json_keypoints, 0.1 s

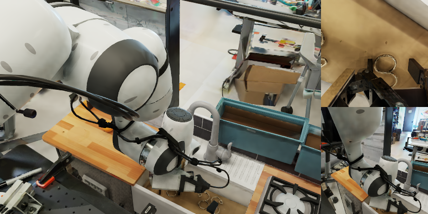R 561 -29 28, -3 4 -100, -59 81 5, 59. Camera 80 -349 882, 61 45 -65, 60 -80 0
{"arm": {"points": [565.2, -33.7, 147.6, 584.6, -60.5, 25.6, 538.1, 3.3, 29.9]}}

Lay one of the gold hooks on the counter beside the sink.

{"arm": {"points": [571.1, -35.1, 139.6, 590.2, -61.3, 17.6, 544.0, 1.7, 22.0]}}
